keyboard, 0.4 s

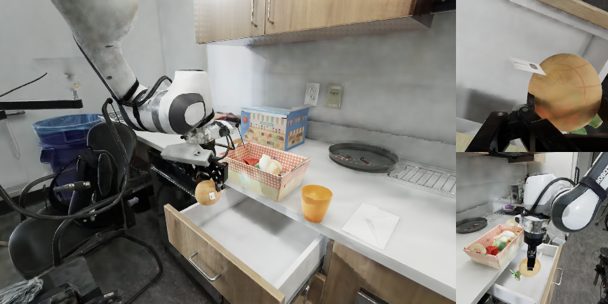R -67 352 602, 6 99 12, -90 0 43, 65. Camera 587, -1 36 93, 100 2 0

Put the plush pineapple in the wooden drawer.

> f47 e2 x40
